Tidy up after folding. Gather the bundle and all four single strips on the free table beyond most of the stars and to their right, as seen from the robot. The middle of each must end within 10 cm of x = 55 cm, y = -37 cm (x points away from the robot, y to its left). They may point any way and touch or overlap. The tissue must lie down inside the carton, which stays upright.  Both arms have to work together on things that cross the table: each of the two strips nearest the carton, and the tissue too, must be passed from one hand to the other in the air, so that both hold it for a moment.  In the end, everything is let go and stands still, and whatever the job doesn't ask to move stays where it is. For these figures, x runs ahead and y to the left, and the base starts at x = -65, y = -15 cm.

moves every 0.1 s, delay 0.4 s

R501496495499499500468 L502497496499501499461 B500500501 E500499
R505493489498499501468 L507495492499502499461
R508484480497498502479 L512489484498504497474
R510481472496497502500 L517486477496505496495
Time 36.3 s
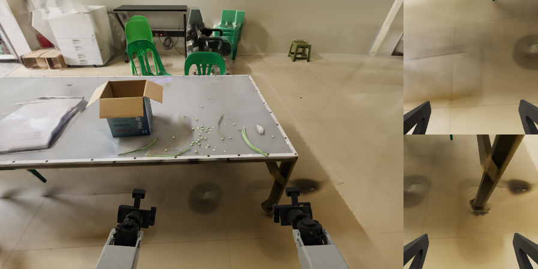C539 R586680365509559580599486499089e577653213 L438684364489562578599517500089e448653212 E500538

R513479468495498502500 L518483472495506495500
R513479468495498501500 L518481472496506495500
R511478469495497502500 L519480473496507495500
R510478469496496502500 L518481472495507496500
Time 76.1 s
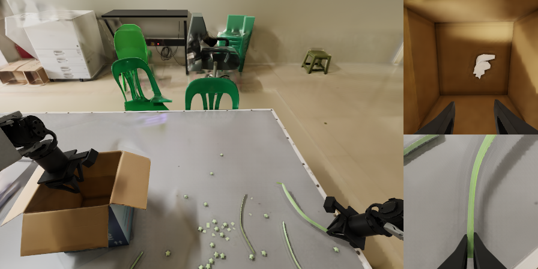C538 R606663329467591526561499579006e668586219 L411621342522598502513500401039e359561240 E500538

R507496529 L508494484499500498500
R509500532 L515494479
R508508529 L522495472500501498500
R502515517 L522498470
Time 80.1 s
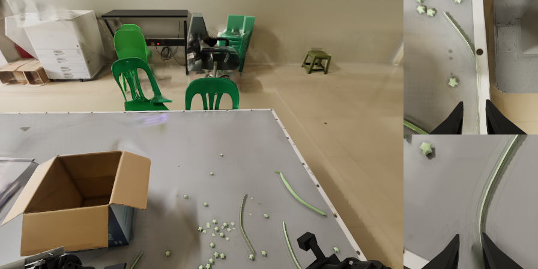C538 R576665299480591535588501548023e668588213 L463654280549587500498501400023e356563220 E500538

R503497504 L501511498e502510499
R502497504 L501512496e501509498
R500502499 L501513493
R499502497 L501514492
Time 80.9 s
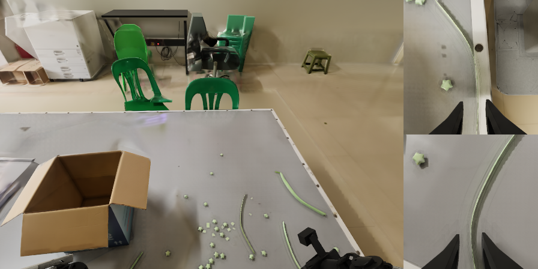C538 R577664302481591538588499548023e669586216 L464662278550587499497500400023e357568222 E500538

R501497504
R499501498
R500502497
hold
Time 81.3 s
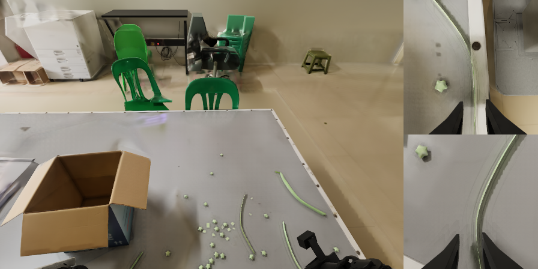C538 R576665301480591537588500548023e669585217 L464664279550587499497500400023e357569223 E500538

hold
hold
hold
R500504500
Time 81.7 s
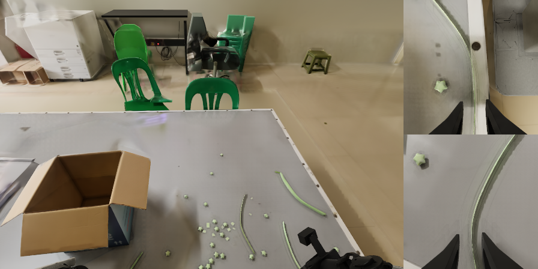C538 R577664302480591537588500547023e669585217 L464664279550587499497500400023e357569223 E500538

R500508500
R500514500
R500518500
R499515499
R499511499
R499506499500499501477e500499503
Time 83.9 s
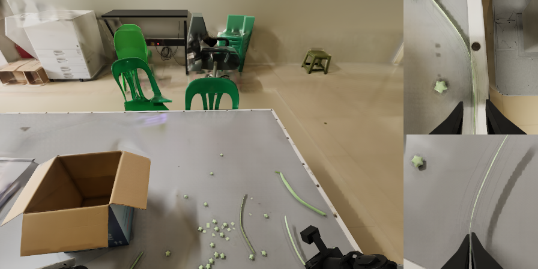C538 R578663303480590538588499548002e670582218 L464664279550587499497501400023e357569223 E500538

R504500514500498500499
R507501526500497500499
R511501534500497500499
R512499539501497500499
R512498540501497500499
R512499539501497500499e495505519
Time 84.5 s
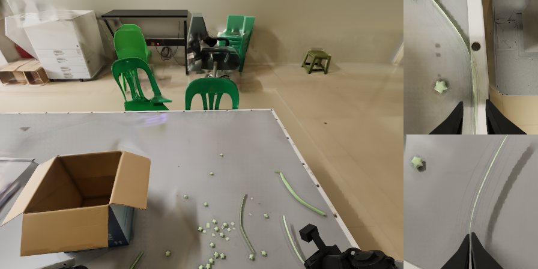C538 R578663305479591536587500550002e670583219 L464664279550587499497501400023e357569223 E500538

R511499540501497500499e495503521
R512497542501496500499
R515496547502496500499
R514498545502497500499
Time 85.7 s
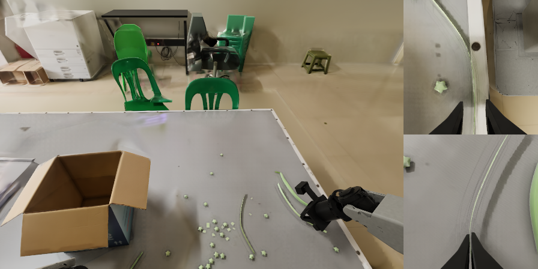C538 R591666343474591531578501562002e663590238 L464664279550587499497501400023e357569223 E500538

R497520497
R498511497500499501514e500498503
R500505499500499500513e501495502
R501500500500500500511
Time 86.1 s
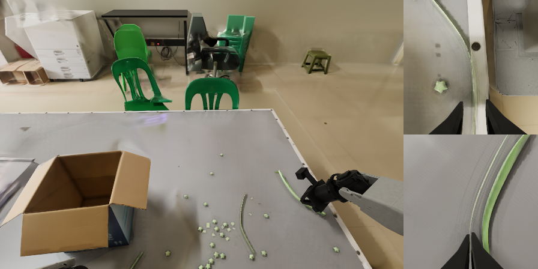C538 R596666357474590534577498564002e660591246 L464664279550587499497501400023e357569223 E500538

hold
hold
hold
hold
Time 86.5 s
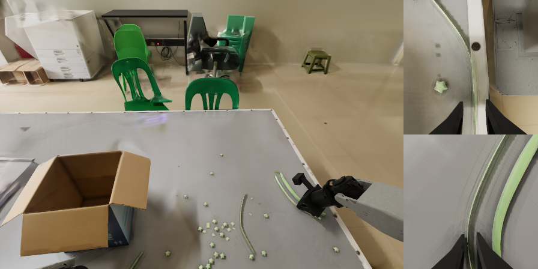C538 R595670356473591533576499565013e660591247 L464664279550587499497501400023e357569223 E500538

R500496500
R500492500
R500482500
R499474499
R492471497502501501511
R487474495504502501511e507486497
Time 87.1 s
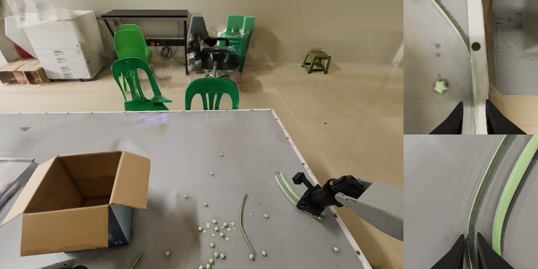C538 R594670356473591533576499565014e660591247 L464664279550587499497501400023e357569223 E500538

R477488485504503502507e506491495
R471494481504504502500
R467497480504504503500
R465501477504504504500
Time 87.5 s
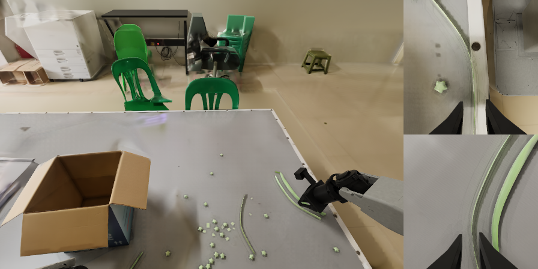C538 R593662355473590534577499563020e661589245 L464664279550587499497501400023e357569223 E500538

R464502476504504504500
R464501475504504504500
R463500477504504504500e498506499
R464500478504504504500e497507500
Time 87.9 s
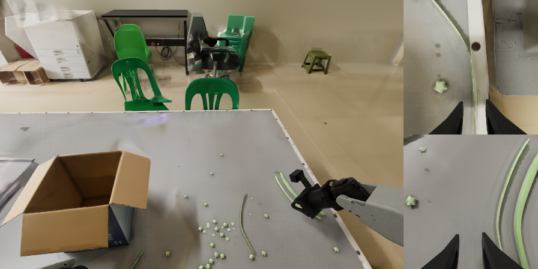C538 R583658349474587542582497558024e663588243 L464664279550587499497501400023e357569223 E500538

R464496480505504504500
R463494482506504504500
R463499478504504504500
R463500476503504504500
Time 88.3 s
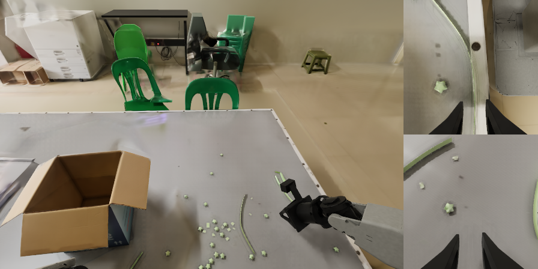C538 R569660339474583549586497551024e661592241 L464664279550587499497501400023e357569223 E500538

R463499477504504504500
R463499478504504504500
R474501484502502503500
R478503485502502503500
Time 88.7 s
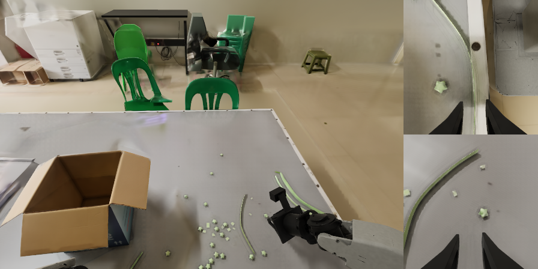C538 R559657335474578557589496545024e659597241 L464664279550587499497501400023e357569223 E500538

R482502489503503502500
R481503488502503502500
R483502489e491516494
R490505493e493514492
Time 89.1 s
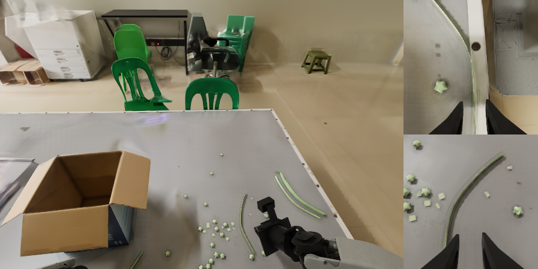C538 R547657328474574562592498540024e655604241 L464664279550587499497501400023e357569223 E500538

R494509494501500501500
R495510495
R495509496
R496507498500501501500
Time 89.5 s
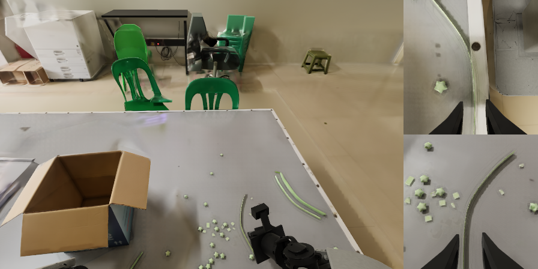C538 R541658325474572565593500537024e651609240 L464664279550587499497501400023e357569223 E500538

R497508498e495509493
R499509498e495509492
R499511496
R499507498
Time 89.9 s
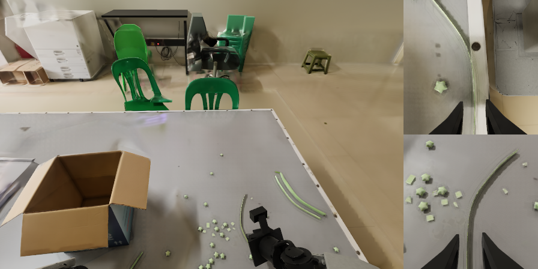C538 R540660324474571566593499537024e650612238 L464664279550587499497501400023e357569223 E500538

R499502501
hold
hold
hold
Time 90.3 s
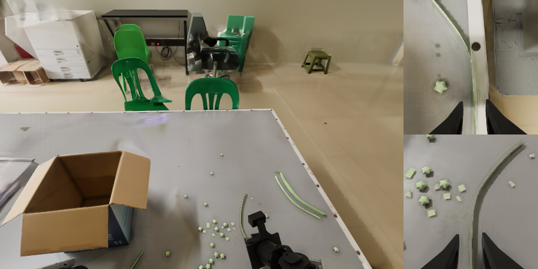C538 R540664323474571566593500536024e649614237 L464664279550587499497501400023e357569223 E500538

hold
R500504500 L500503500500500499500
R501507500 L500507500
R501513500 L500513500
R501517500 L501517498
R500515500e495509492 L502514498
R500512498e495509491 L501510499
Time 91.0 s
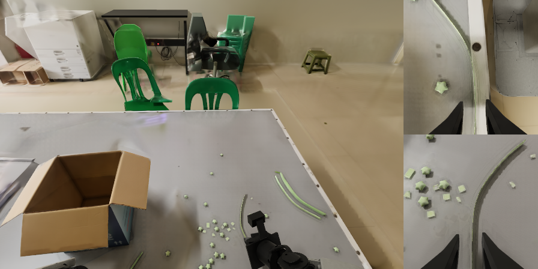C538 R540665323474571566593499537024e648615236 L464665279551586500497501400023e357570223 E500538

R498508495499500500495 L501504500499501499495
R499503497499500500495 L500502499499501500495
R500501499500500500495 L500500499500500500495
R501501500500500500495 L500500500500500500495
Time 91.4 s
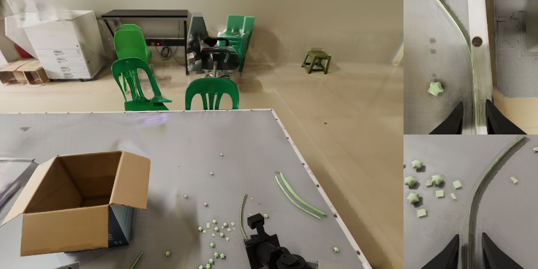C538 R540670324474570566593500536024e648616235 L465670279551586499497501400023e358572224 E500538

R501501500500500500495 L500500499500500500495
R502501500499500500495 L500500499500500500495
R501500500500500500495 L500500499500500500495
R501500500500500500495 L499501500500500500495
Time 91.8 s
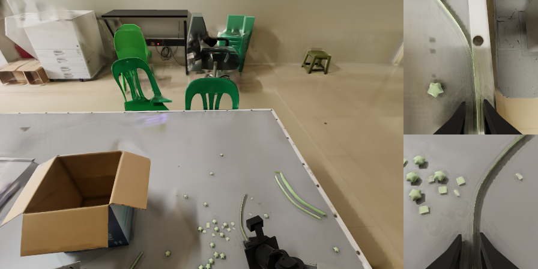C538 R539670323474570566593500537016e647617234 L464670279551586499497501400015e358572225 E500538

R500500500500500500495 L499501500500500500495
R500501500500500500495 L500500500500500500495
R500500500
hold
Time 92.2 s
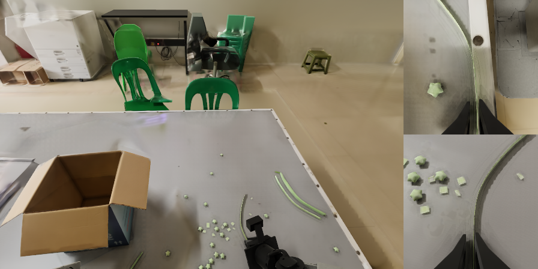C538 R539670323474570566593500537008e647617234 L464670279551586499497501400007e358572225 E500538

hold
L500500500500500500508
R501496501500500500508 L499496502
R502491501 L498492504
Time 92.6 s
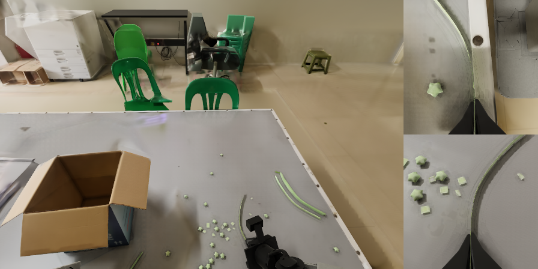C538 R539670323473570566593500537001e647617234 L464670279551586499497501400002e358571224 E500538

R502479502 L498480504
R501469501 L497469504
R498476501e500500498 L498476505
R498487502e498503497 L497491504
R499498499 L499499502
R497504494
R497502497
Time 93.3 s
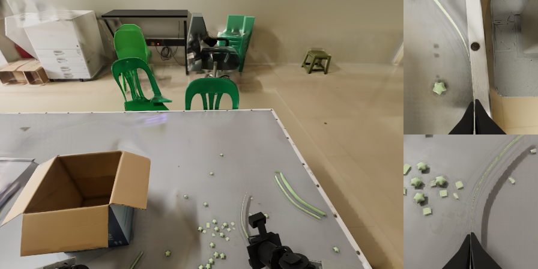C538 R540662324474571566593500537001e648616234 L464662280551586499496501400002e357569223 E500538

R498499499
R498499499
hold
hold
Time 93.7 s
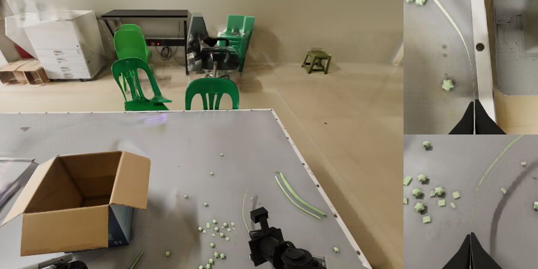C538 R541661325475570567593499536001e648616233 L464662280551586499496501400002e357568222 E500538

R505500502500499500490 L500500500500500500490
R509500504500498500500
R521501508500495499500
R533501513500493499500
R542500518501492498500
R545500519502492497500
R544499519502492498500e520470492
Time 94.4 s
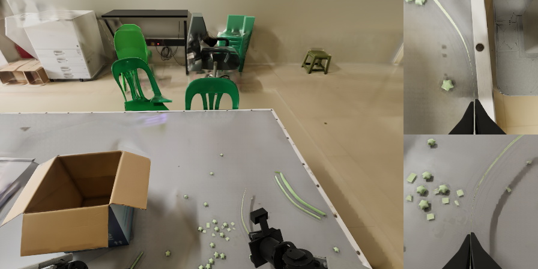C538 R541662324471570565592502540001e650614233 L464662280551586499496501400002e357568223 E500538

R543499519501492499500e517473492
R543500518501493498500
R542503515500492498500
R540502516501492499500
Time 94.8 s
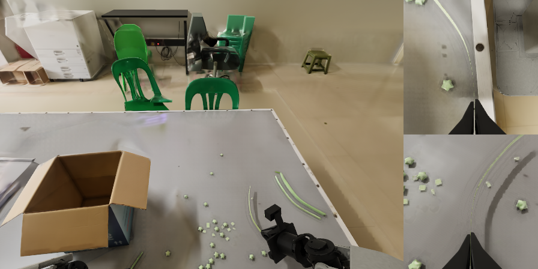C538 R553663328462571559585502552001e658603232 L464662280551586499496501400002e357568223 E500538

R541498519502492499500
R542498519502492498500
R541498518501492498500
R540499518501492499500
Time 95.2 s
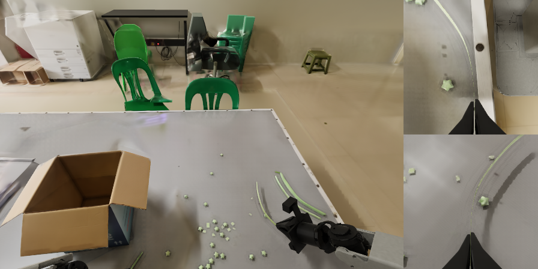C538 R567663333455571554578502563001e664593229 L464662280551586499496501400002e357568223 E500538

R539499518501492499500
R538501517501493499500
R534502516501493499500
R523510511501496499500
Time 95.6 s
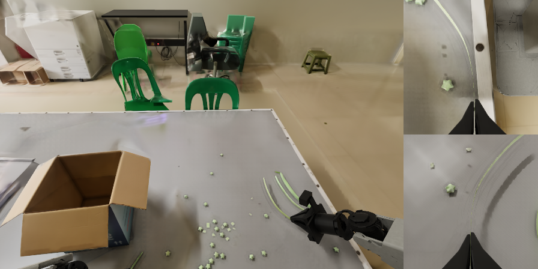C538 R582663340447571547568501573001e667586229 L464662280551586499496501400002e357568223 E500538

R513516508
R503515503
R498512500
R499505500501499501514
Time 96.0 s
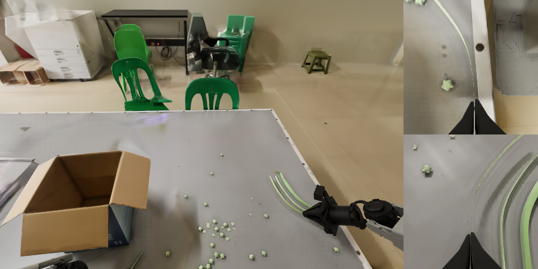C538 R596665345444571543561500579001e667585230 L464662280551586499496501400002e357568223 E500538

R501502500500499500514
R502501500500500500512
hold
hold
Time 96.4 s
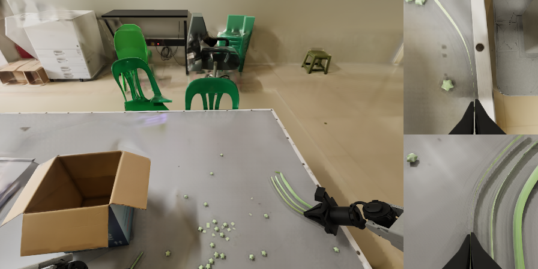C538 R596669346444571543561500579001e666587231 L464662280551586499496501400002e357568223 E500538

hold
hold
R501497500
R501493500
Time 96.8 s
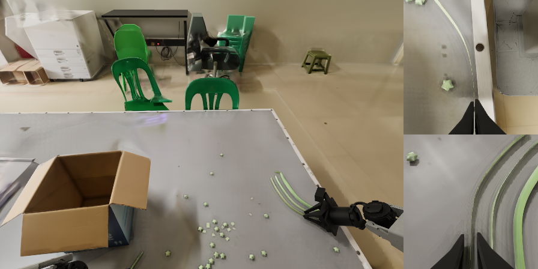C538 R596669346444571543560500580013e666586231 L464662280551586499496501400002e357568223 E500538

R500483499
R499474499500499499500
R493471496500496499513e504491495
R488469496501495499513e503492497
R478477489501492498508 L503499502
R472488479498489497500 L507498504500502500499
R469488479498488497500 L516494511500504500499
R467483484500488498500 L523491517500505499499
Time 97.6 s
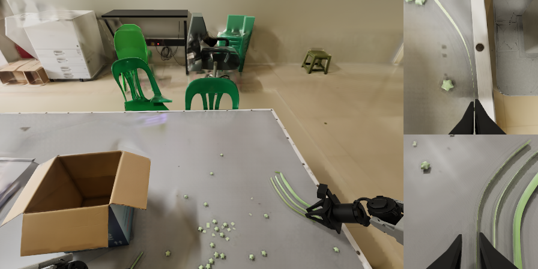C538 R594660345443571541558499581022e668584230 L464662280551586499496501400002e357568223 E500538

R467482485501488498500 L529488524501507499499
R467483485501488498500 L531487524502507499499
R466484483500488498500 L532487525502507499499
R466485482499488498500 L532487523501507498499
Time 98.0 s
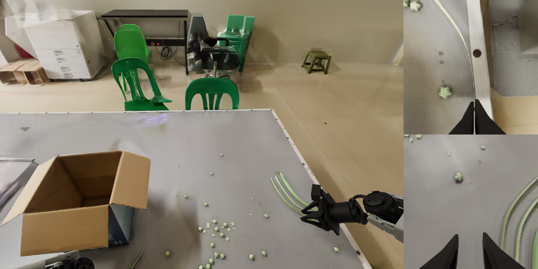C538 R583655337441575530544499590026e668582231 L468661282551586495492499400002e359572228 E500538

R466484483500488498500 L532488525501507499499
R466483484501488498500 L531487524502507499499
R466484483500488497500 L532487524502507499499
R466484483500488497500 L532486524501507499499
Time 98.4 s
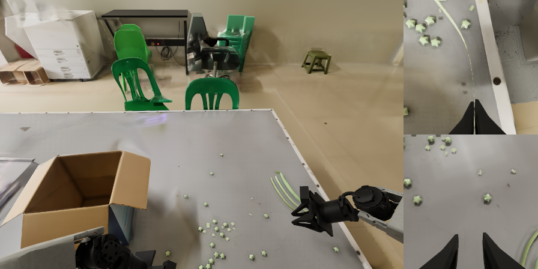C538 R571650330439577520529499596026e667584234 L480656289551585490483499402002e363579240 E500538

R466483484500488498500 L531487525501507499499e523518533
R466483484500488498500e489514516 L532486525502508498499e525517533
R467484483500488498500e488514518 L531489522501507498499
R465485482500488499500 L529493517500507499499
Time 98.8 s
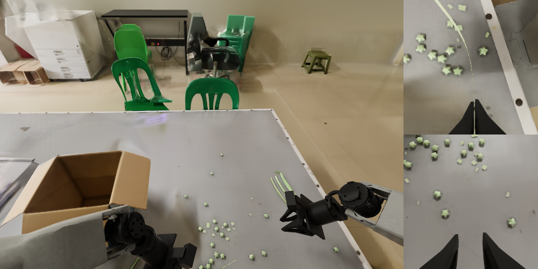C538 R559645323440580509514499599026e664587239 L491652297551585485473499404002e371585253 E500538

R466483483500488498500 L522492514501505499499
R468483485501489498500 L514492511502503499499
R477487491501492499500 L506496506
R481490492501493499500 L501499503
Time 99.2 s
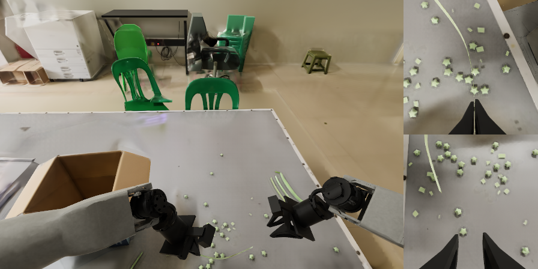C538 R549641317442582500499500600026e661591244 L501648305551584482465500406002e378590263 E500538

R483493491500494499500 L500500502
R483493492500494499500
R486493493500495500500 L499499502
R489497495501496500500
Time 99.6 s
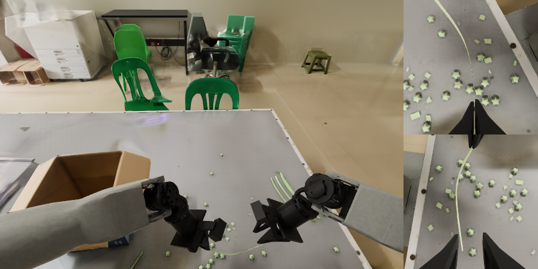C538 R538637310445583491485501599026e656594252 L506646308550584480462501408002e382591269 E500538

R491501496
R492503495500497499500
R492502495
R493500497
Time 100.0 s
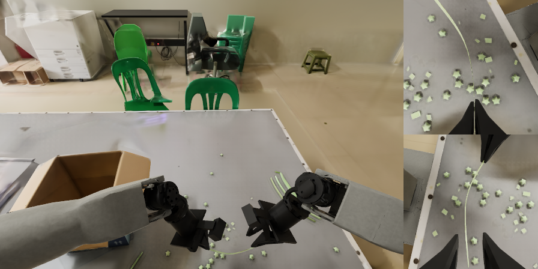C538 R533635308446584488479501598026e653595256 L506646308551584480462501408002e382591269 E500538

R496502500
R497505500
R498505499
R499502500
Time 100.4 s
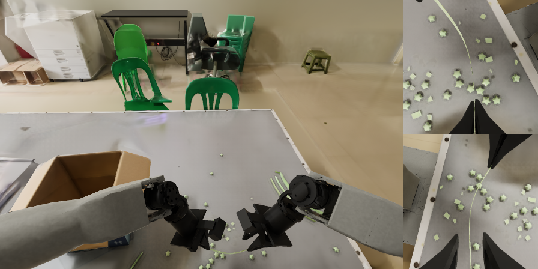C538 R531637306448584486477502597026e652596258 L506646308551584480462502408002e382591269 E500538

Re501496503
hold
hold
R500497502
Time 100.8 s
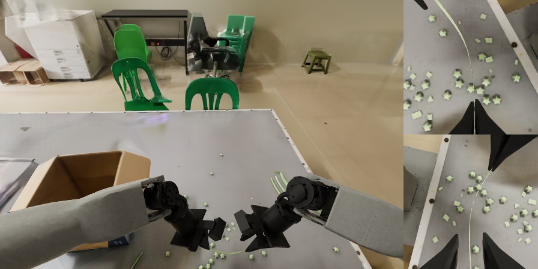C538 R530637306448584486476501597026e651597258 L506646308551584480462502408002e382591269 E500538

R500498501
hold
hold
hold
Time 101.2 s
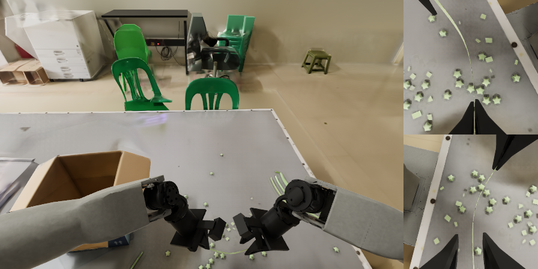C538 R530639305448584486476502597026e651597258 L506646308551584480462502408002e382591269 E500538

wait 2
R500504500501499499500
R500508499503498499500
R499514498504498499500
R498520497503498499500
R498516497
R498512496
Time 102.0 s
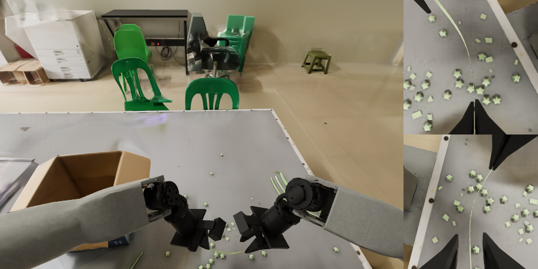C538 R530639306448585487476501597026e651596258 L506646308551584480462502408002e382591269 E500538

R498506499500500500474
R499503500500500500474
R499502499499500500487
R499502499
